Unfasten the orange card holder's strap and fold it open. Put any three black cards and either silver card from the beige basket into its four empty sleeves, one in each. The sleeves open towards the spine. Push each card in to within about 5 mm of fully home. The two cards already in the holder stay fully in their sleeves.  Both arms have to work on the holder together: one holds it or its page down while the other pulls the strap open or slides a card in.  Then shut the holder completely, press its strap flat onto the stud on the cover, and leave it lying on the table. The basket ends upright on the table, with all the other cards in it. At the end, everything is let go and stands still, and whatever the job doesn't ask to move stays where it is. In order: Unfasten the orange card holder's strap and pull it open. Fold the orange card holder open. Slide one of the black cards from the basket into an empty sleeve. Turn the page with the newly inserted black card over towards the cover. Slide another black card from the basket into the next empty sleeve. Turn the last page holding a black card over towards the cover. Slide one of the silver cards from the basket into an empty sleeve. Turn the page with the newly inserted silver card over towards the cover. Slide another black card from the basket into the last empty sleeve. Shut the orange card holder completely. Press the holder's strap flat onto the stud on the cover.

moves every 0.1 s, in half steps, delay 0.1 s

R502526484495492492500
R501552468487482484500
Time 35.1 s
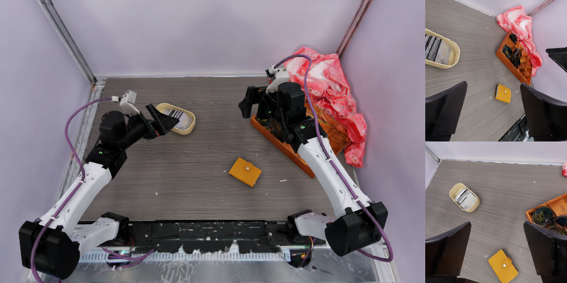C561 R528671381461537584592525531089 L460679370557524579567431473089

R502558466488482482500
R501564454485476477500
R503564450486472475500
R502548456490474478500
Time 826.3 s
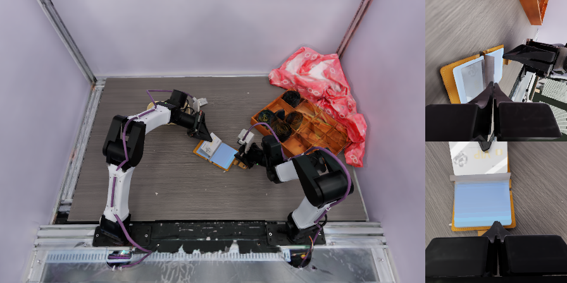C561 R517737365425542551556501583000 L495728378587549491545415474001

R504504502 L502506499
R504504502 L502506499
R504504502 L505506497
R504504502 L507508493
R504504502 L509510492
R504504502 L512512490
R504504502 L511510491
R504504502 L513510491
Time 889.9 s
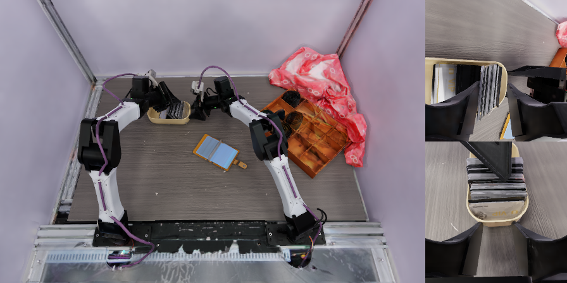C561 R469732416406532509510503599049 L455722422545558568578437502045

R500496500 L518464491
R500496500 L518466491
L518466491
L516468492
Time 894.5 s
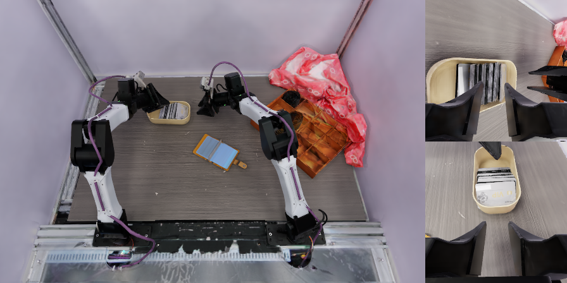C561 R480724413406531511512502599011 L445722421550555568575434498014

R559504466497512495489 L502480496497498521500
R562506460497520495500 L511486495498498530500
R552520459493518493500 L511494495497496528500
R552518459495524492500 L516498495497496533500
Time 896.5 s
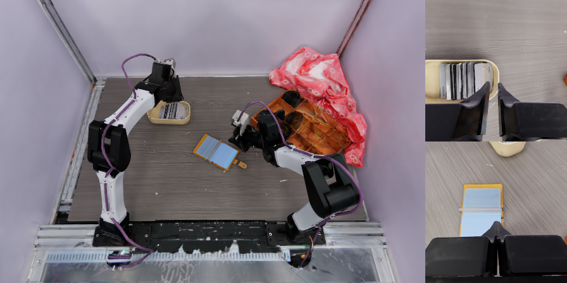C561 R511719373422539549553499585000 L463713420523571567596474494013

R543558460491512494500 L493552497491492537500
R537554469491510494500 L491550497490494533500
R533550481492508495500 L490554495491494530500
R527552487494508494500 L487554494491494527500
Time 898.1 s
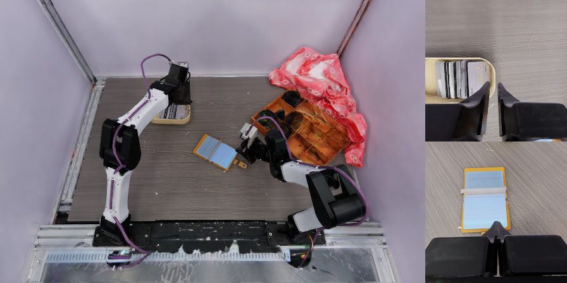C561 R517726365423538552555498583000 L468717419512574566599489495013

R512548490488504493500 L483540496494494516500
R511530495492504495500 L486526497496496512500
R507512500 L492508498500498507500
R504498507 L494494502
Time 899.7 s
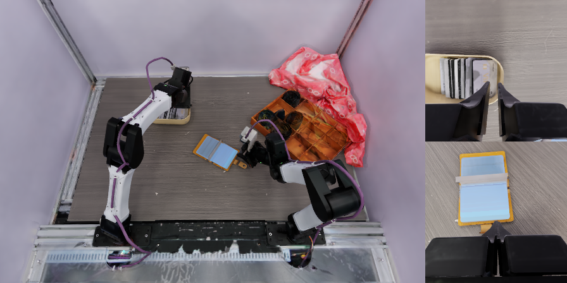C561 R519732364426543551557501582000 L465723419504577564600497497021

R486450519500498500540 L456484505503500467523
R467436541503498501540 L447470513505498461500
R464448544501498502540 L461460521510496467500
R457470547498494501512 L473460520509498466500
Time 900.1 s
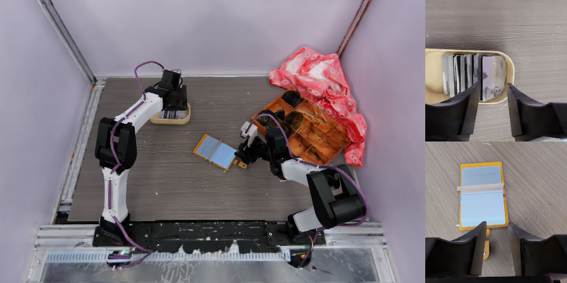C561 R517722370425540553557498582041 L457724418512577563599485499044

R448498545491488501508 L478466514508500464500
R452508540490488499500 L485476507505502468500
R446500549493482504500 L473480506504500466500
R443494551497476507500 L465474513506500465500
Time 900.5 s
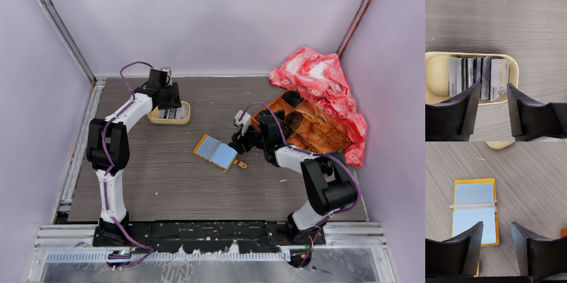C561 R513723377425542550555500583049 L454723419521574564596473499044

R446492545499476506500 L473472510507500467500
R445496548499472506500 L472472511506500465500
R445496548497468507500 L473474510508500464500
R449496543497472507500 L479476509507502467500
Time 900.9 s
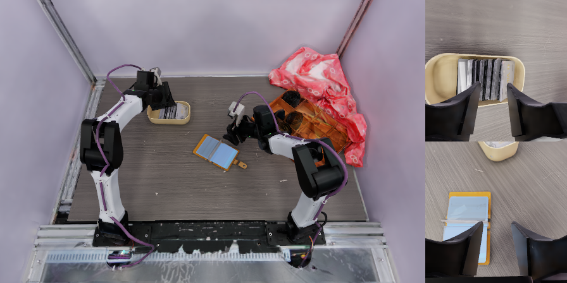C561 R506722387419540543547500588049 L449723420530570564592461500044

R449500547497470507500 L472480509506502465500
R450504544497468507500 L470482510508502464500
R454500539497472507500 L479482509507502467500
R454502547497472507500 L483494506506502465500
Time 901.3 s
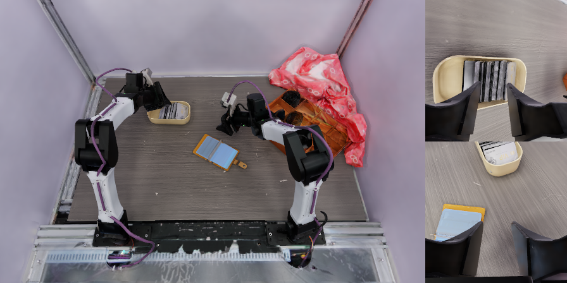C561 R499721398414537534537499593049 L443724420538566565586450501044

R456504545495470508500 L493502507508502464500
R460502541495472508500 L499504506505504468500
R454512539494472506500 L500504504504502476500
R450520533492470505500 L503496508504502483500
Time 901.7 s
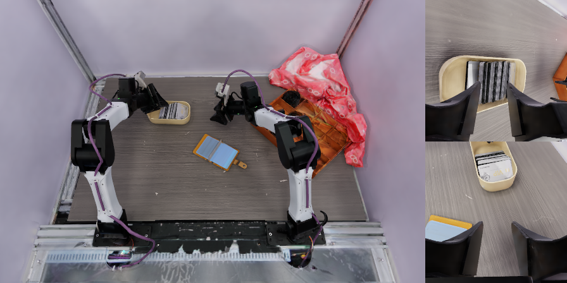C561 R493721407410534526527499596049 L442724421545559567580440500044

R453516526493472504500 L503502505501502487500
R442526514492474505500 L503508501498502489500
R439536494491476504500 L499510498497502492500
R433534496492478505500 L498512497496502493500
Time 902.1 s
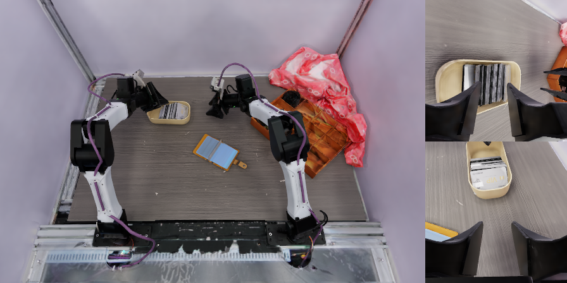C561 R488724415407533519520499598049 L443722422547556568578437498044

R442526488493480504500 L496516498
R446522483492484503500 L496516498
R451514484492488503500 L499516498
R452510488495490503500 L502508499
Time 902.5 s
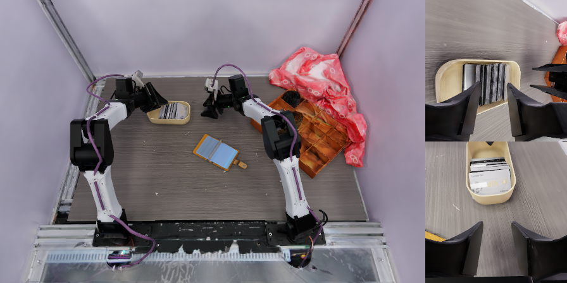C561 R482727416407532515515499599049 L442724421549556567576435499044

R454512487492490503500
R457516485492492503500
R461516487491494501500
R464516488491494501500
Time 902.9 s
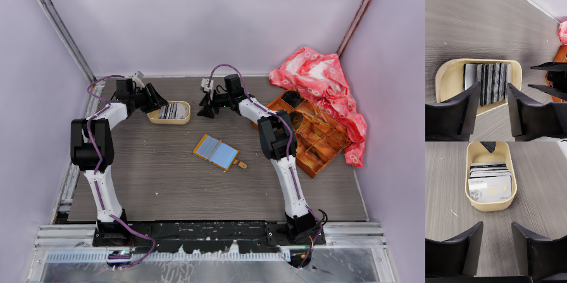C561 R478728417406532513513499599049 L442724421549556567576435499044

R463512491492496503500
R465512490491496501500
R471512488491496501500
R475508490494496502500
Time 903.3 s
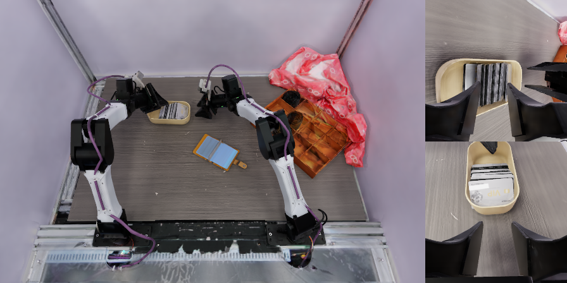C561 R475729417406531512512499599049 L442724421549556567576435499044

R479508490493498500500
R481508489493498500500
R481508489494498499500
R481508489494496499500
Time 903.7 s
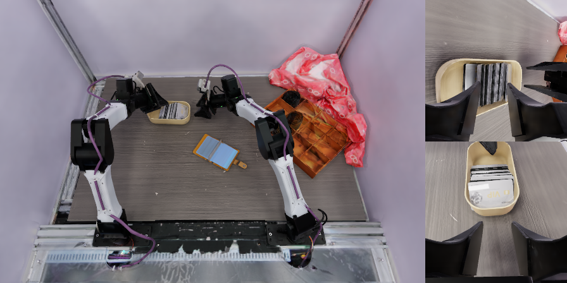C561 R475729417406531512513500599049 L442724421549556567576435499044

R483508489496496500500
R490508492
R498508494
R502504496
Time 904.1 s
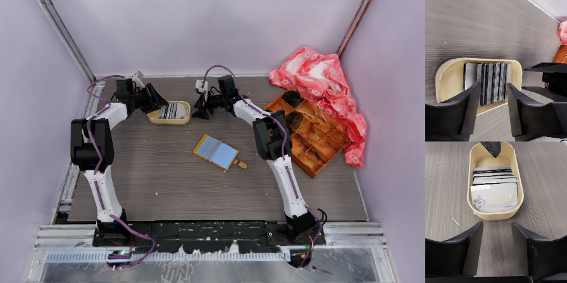C561 R472730416406531510511501599049 L442724421549556567576435499044

L498498501
L499496503
L499496503
R497502499 L499502503
R491502501 L499508503
R486502500498500501500 L501516502
R481502500 L504520502
R483498499 L502520503
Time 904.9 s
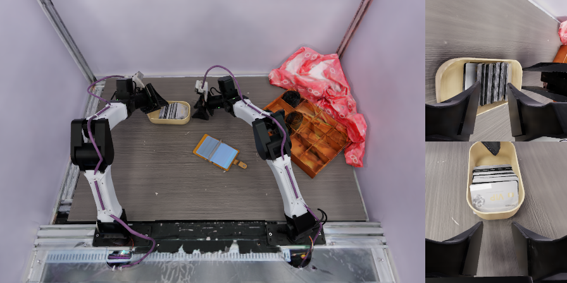C561 R472731416406532510512503599049 L442724421549556567576435499044

R479494501 L501526502
R479494504504502500500 L503532501
R484494505 L503532501
R489496505 L503534498
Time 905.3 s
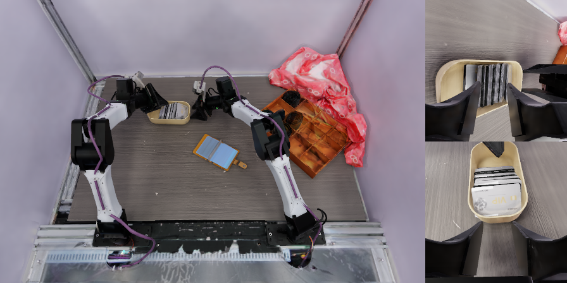C561 R470731415406532509511504599049 L442725422549556567576435498044

R493496507 L505536497
R494496509 L504534495
R497496509 L504530495
R495496508 L505526497
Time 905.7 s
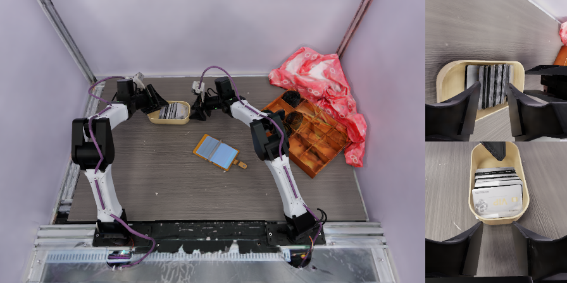C561 R469731415406532510511503599049 L442726422549556567576435498044

R496496505 L505524497
R495496503 L505524497
R498496504 L504524495
R499496503 L504522495
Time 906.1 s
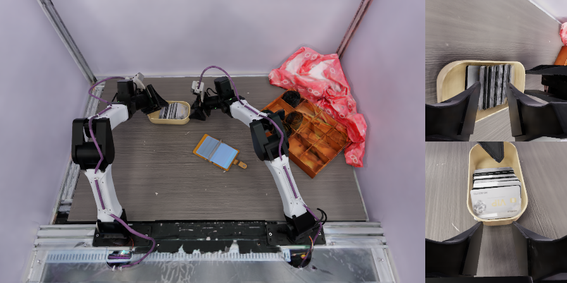C561 R469731416406532511512502599049 L442727422548556568576435499044

L505514497
L503504501
hold
L501496502
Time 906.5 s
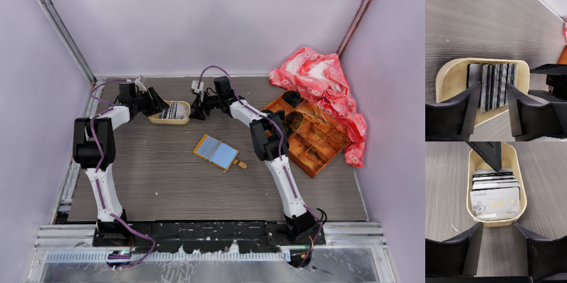C561 R469731416406532511512502599049 L443730421548556567576435499044

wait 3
L503496498
L506494498
L512494500
L515492497
L516490499
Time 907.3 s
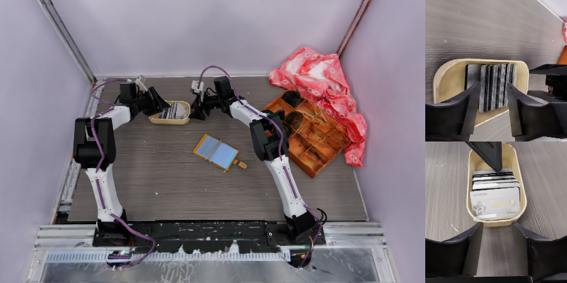C561 R469731416406532511512502599049 L444730421548556567576435499044

L516488499
L514484500
L513478501
L514472500
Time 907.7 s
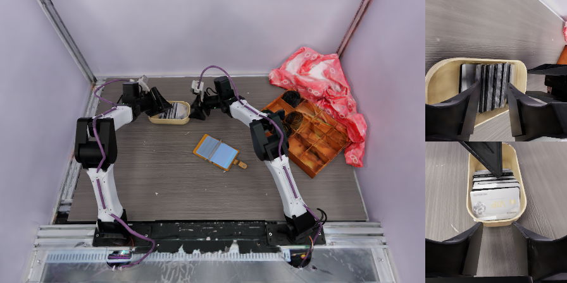C561 R469731416406532511512501599049 L446730421548557567577436500044

L519466500
L519460500
L522456498
L524452496
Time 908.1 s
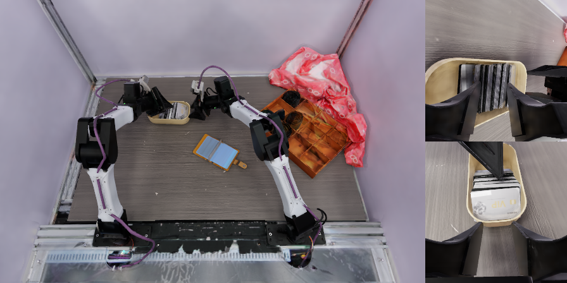C561 R469731416406532511512501599049 L447730422547557567577436501044

L526448495
L527446494
L527444494
L527444494
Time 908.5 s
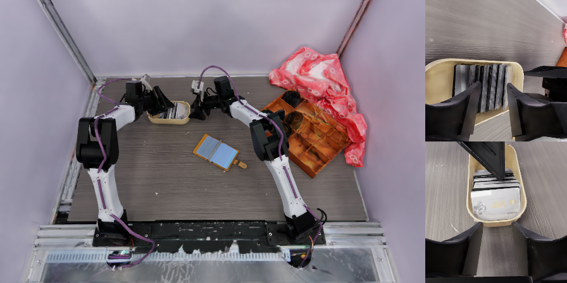C561 R469731416406532511512501599049 L449728422547558567577436501044

L524442494
L523442495
L521442496
L519440497
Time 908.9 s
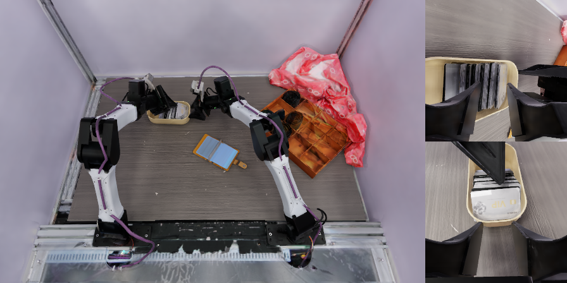C561 R469731416406532511512501599049 L452727421548558566577436501044

L518438498
L517438501506500498500
L517436501507500500500
L516436502507500500500
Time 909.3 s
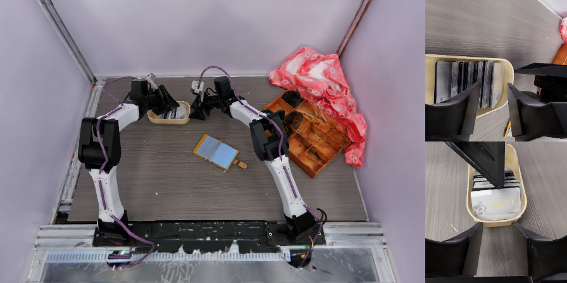C561 R469731416406532511512501599049 L454726420548559565577436501044

L516434502507500500500
L518434502508500497500
L518434502508500497500
L517436504508500497500
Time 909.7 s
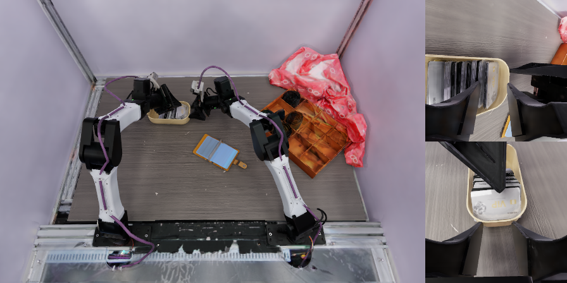C561 R469731416406532511512501599049 L457725420548559565577436501044

L517438504509500499500
L516438502507500500500
L513440501507500500500
L511442502506500498500
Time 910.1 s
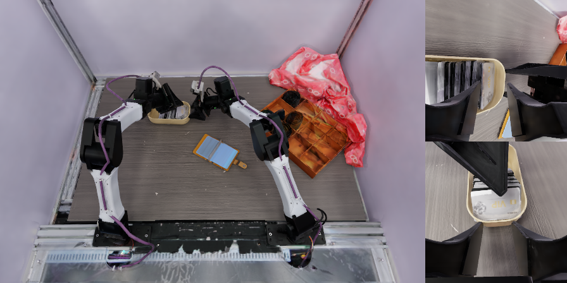C561 R469731416406532511512501599049 L459724420548559565577437501044

L507444503508500497500
L504444502508500497500
L502444503508500497500
L500446504509500499500
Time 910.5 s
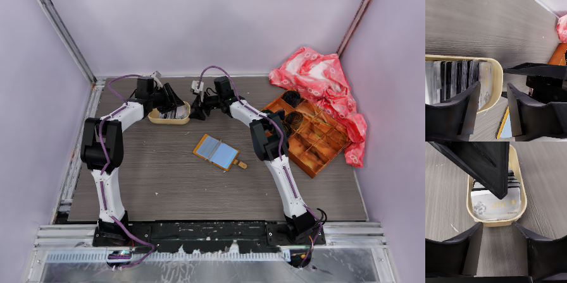C561 R469731416406532511512501599049 L460724420548559565577436501044

L500448504509500499500
L500458504507500500500
L501480502
hold
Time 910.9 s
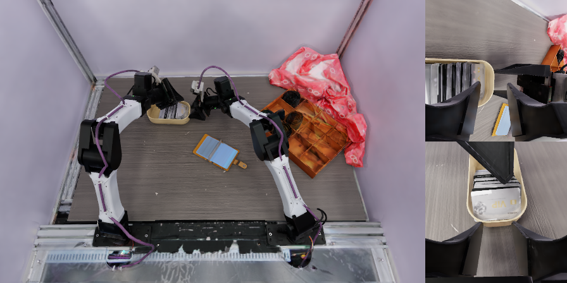C561 R469731416406532511512501599049 L460715421548555568576436498044

L500518496
L500520496
L499518498
L499516498
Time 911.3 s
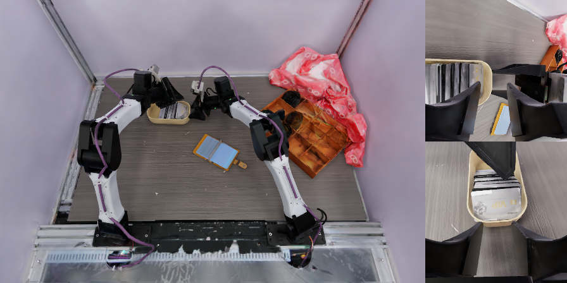C561 R469731416406532511512502599049 L460715421548556568577436498044

L499516498
L499516498
L499516498
L499514498
L499514498
L494522499497500509469
L491528497496502519469
L486534497494504528478
L484532498496504534500
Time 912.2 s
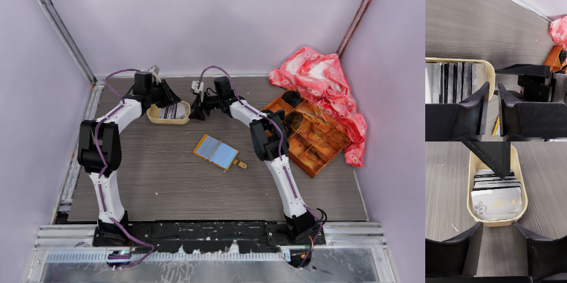C561 R469731416406532511512502599049 L459718420545560567580440500014

L483522504498506534500
L482518505500504536500
L484510505501504528500
L484514505500504526500
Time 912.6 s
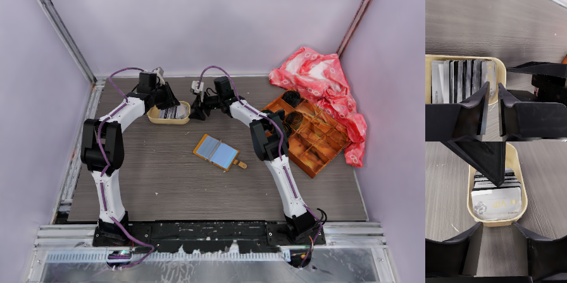C561 R469731416406532511512502599049 L457722420537566565588453498014

L486516504499504527500
L487514506499502524500
L490512507500504526500
L491514504499504527500
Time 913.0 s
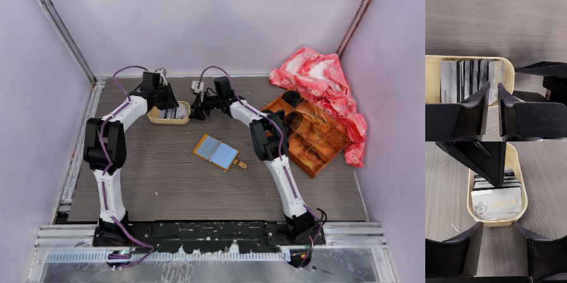C561 R469731416406532511512502599049 L456725419530571564593462498014

L492510505499504524500
L493506507500502519500
L493502504500502512500
L494498506502500506500
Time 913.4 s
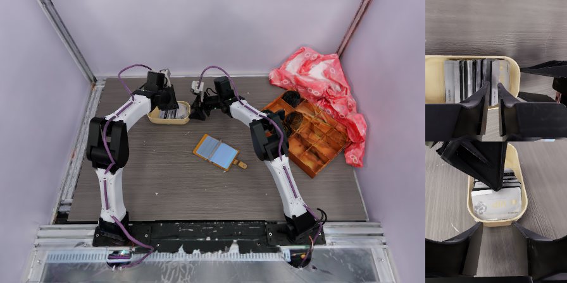C561 R469731416406532511512502599049 L455727419525574562596471496014

L495494508
L495494508
L497494507
L499496506
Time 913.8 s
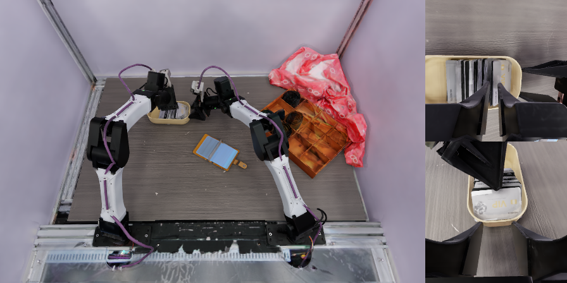C561 R469731416406532511512502599049 L455726420524574563596472496014

hold
hold
hold
hold
